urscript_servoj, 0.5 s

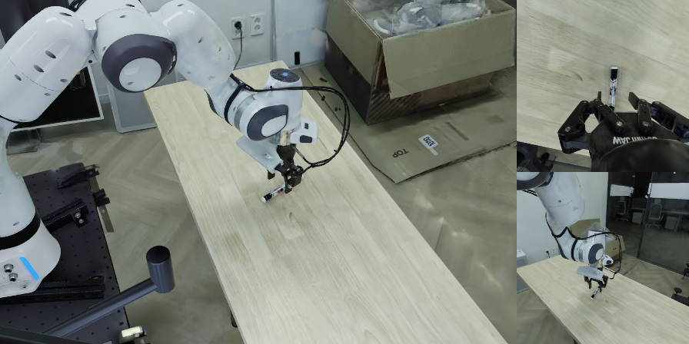R joints -7 48 12 -102 -18 148 0, 634 59 29, -1 0 -100, -29 96 0, 66. Camera 177 -853 1045, 29 66 -69, 92 -40 0
servoj([-0.1242, 0.8423, 0.2157, -1.7808, -0.3107, 2.5892, -0.0062])
rq_move(65)

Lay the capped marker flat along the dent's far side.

servoj([-0.1116, 0.8877, 0.2070, -1.7258, -0.3153, 2.5875, -0.0067])
